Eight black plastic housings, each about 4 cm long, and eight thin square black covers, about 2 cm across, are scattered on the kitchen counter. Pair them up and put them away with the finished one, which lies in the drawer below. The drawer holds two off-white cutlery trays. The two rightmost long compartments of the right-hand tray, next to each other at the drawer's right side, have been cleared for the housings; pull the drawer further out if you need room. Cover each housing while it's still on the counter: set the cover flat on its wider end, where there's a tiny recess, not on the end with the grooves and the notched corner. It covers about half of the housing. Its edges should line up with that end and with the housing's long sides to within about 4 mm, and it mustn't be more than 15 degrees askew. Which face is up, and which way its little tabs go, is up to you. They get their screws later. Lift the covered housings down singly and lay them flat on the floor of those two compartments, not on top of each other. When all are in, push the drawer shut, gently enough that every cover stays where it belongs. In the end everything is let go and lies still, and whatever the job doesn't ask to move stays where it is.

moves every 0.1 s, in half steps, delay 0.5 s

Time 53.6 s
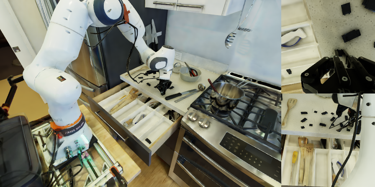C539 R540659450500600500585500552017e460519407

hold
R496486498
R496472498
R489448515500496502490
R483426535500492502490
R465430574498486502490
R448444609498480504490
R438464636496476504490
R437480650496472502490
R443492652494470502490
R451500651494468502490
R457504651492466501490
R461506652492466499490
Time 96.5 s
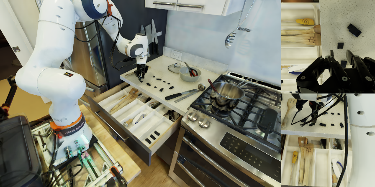C539 R501652491500600504573498569038e442516415

R492504501496506502500
R492502501496506502500
R492498501496504502500
R494498502496504502500
R492498501496504502500
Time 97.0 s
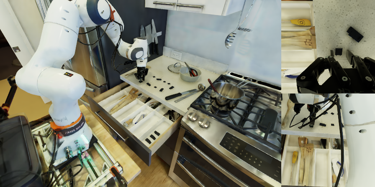C539 R501659494500600502573499569038e443522419

R492498499496504502500
R492498499496504502500
R494498498
R498498498
hold
hold
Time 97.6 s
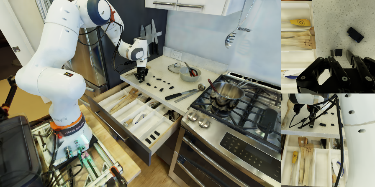C539 R501659494500600501573499568038e443522420

hold
hold
R500500498500500500462
R500500498500500500462
R500498498500500500464
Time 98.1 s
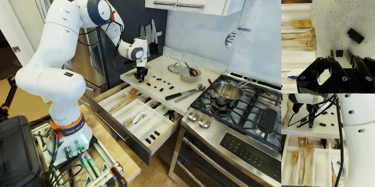C539 R500659494499600500574501567038e443522420

R500498498500500500473
R500500498500500500482
R500500498500500500483
R500500498500500500483
hold
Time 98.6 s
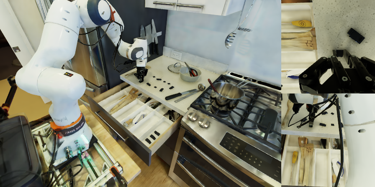C539 R500659494499600500574501567022e443522420

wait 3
R500486498
R500472500
R518448503500488500490
R533426508500478500490
R575432515500456500490
R611446522502438502490
R642472526502424502490
R662494532502416504490
R658520537502422504490
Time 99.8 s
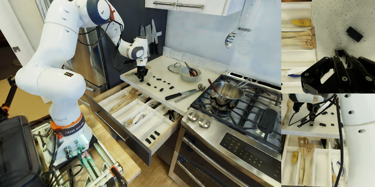C539 R502657494500600499573501568017e443522420

R647534545504430504490
R613538544504448502490
R583534544504462502490
R549524538504478502490
R526512532504486500490
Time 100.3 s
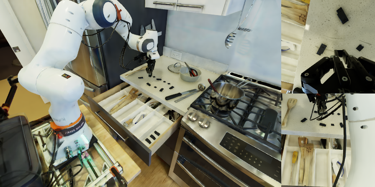C539 R522647496501600498541501591017e451525418

R514504525504490500490
R509498517504492502490
R507496511504494502490
R507498509504496502490
R508500507
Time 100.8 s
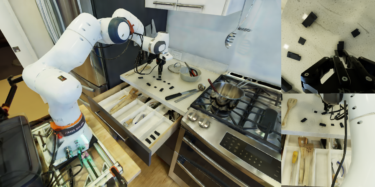C539 R539652499500600498517502599017e463541419

R504502502
hold
hold
hold
hold
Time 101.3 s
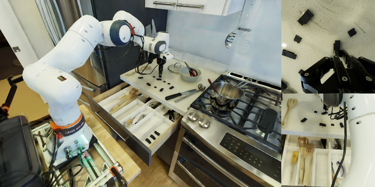C539 R540652502500600499514501599017e464543420

hold
hold
hold
R498506498
R498512496
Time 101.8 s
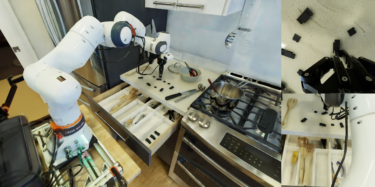C539 R541653502499600500514500599017e465544419

R496518494
R497522492
R497524492
R496518494
R498516496
R500514498
R500510498
R502508500
R502506500
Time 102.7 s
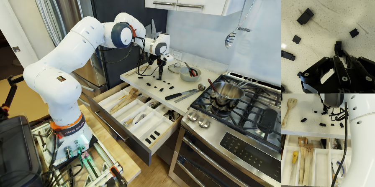C539 R540655501498600499514501599017e465545419

R502504500
R502504500
R500504498
R498504498
R496500498
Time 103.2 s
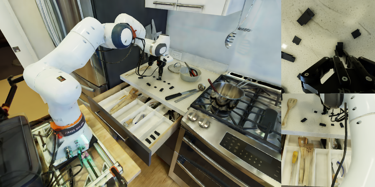C539 R540656500498600498514502599017e466546420

R496496498
R496494500
R496494500
R496494500
R496496500
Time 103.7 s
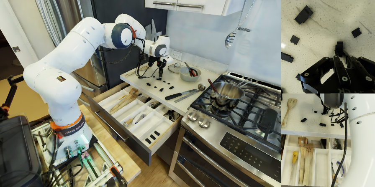C539 R541658501500600500514500599017e466546420

R496496498
hold
hold
hold
hold
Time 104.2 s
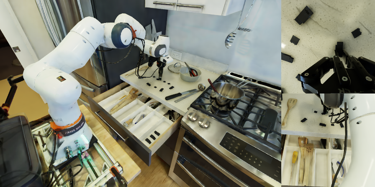C539 R540657501500600500514500599017e465545419

R502502502500500500519
R502502502500500500519
R502500502500500500519
R502500502500500500512
hold
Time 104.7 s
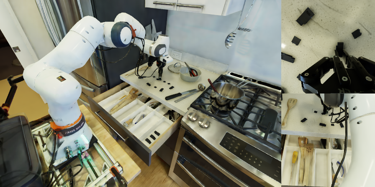C539 R540657500500600500514500599017e465544419

hold
hold
hold
hold
hold
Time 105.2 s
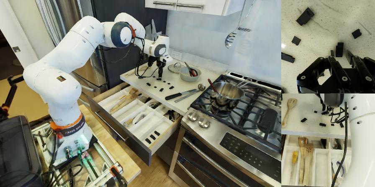C539 R540657500499600500514500599036e465544419

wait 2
R502506502
R502512502
R502514502
R502516502
R502516502
R502514502
R504512504
R504510504
R504508504
R504506504
R504504504
R504500502
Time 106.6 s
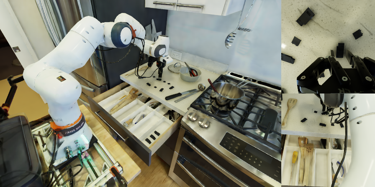C539 R539658500499600499514501599036e465545419

hold
hold
hold
hold
hold
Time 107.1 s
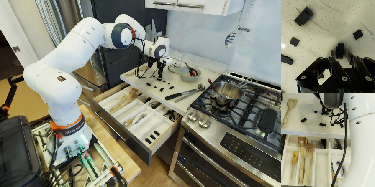C539 R540659500499600500514501599036e465546420

R500500498500500500463
R498500498500500500463
R498500498500500500466
R498500498500500500475
R498500498500500500482
R498500498500500500482
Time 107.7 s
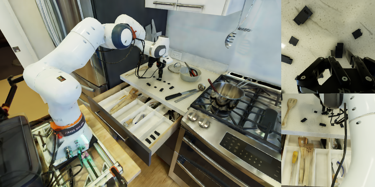C539 R540659501500600500514500599035e465546420

R498500498500500500482
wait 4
R498484498
R498468498
R498442478500502500490
R495416460498506500490
R489424407498514502490
R480438364498520502490
R471464321498528504490
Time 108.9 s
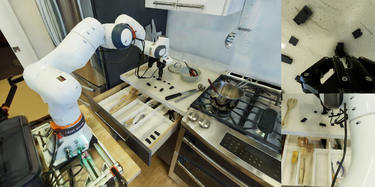C539 R540659501500600500514500599018e465545419

R463480297500532504490
R455488286500538504490
R451486284500540504490
R449484290502544504490
R451482296502546502490
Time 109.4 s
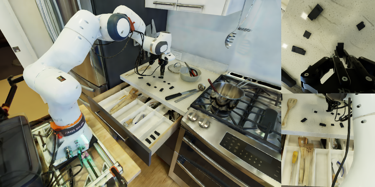C539 R543650491501600500520500598018e464534415

R454490302502546502490
R456498308502544500490
R459520317504542500490
R465538323504538500490
R469566339504532500490
